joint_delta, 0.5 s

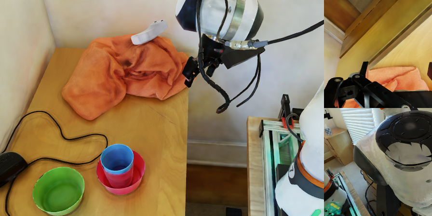R joints -43 2 -4 -156 43 162 -49, 277 -311 83, 23 3 -97, 63 76 17, 89. Camera 267 442 774, 10 -67 -74, -99 -15 0

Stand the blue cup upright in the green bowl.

R605471528528379430768500
